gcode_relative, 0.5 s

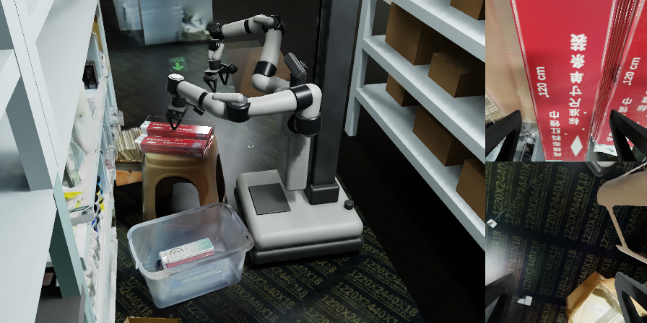R 272 -448 538, -13 12 -98, 66 75 1, 89. L 493 -133 542, 15 -8 -99, 35 94 -2, 76. Base. Camera 543 1633 1542, -15 -81 -56, -98 18 0

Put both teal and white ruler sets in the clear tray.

T1 G91 G1 X0.0 Y0.0 Z0.0 A0.0 B0.0 C0.0 S89.1
T2 G91 G1 X11.0 Y87.4 Z41.1 A1.2 B-0.5 C6.0 S75.8
